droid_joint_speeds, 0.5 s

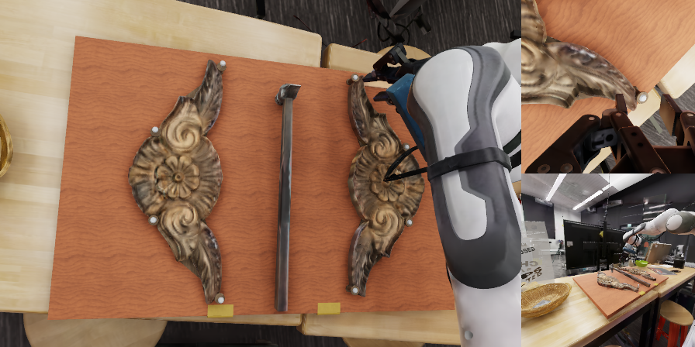R joints -11 18 -11 -94 24 122 17, 679 -184 119, 27 20 -94, 72 61 33, 38. Camera 449 193 732, 12 -24 -96, -5 -97 24

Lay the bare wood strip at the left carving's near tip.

[0.22, 0.19, -0.21, 0.22, -0.49, 0.02, 0.87, 0.57]
